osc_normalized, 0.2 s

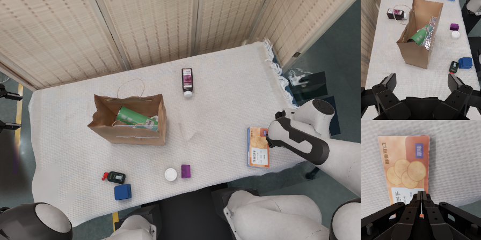R 239 -438 98, -16 13 -98, -32 -94 -7, 1. L 462 444 441, 0 -57 -82, -100 0 0, 85. Camera 153 12 1008, 30 -7 -95, -21 -98 0

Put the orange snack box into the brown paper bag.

[0.006, 0.003, -0.036, 0.028, 0.024, 0.000, 0.99, 0.000, 0.000, 0.000, 0.000, 0.000, 0.000, -1.00]
